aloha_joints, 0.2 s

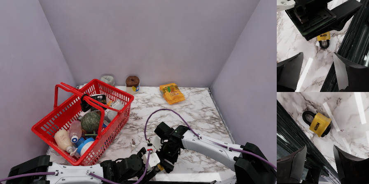R joints 43 88 55 -54 -13 -18, 148 -126 62, -12 20 -97, 87 -45 -20, 64. L joints -73 75 29 16 -9 -2, 129 -28 91, 39 -77 -50, -90 -43 -4, 68. Camera -79 30 826, 70 1 -72, 2 -100 1
[-1.280, 1.302, 0.499, 0.282, -0.160, -0.042, 0.65, 0.745, 1.529, 0.967, -0.949, -0.221, -0.318, 0.61]

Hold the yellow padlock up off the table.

[-1.337, 1.514, 0.473, 0.626, -0.310, -0.119, 0.65, 0.717, 1.540, 1.007, -0.988, -0.186, -0.164, 0.61]
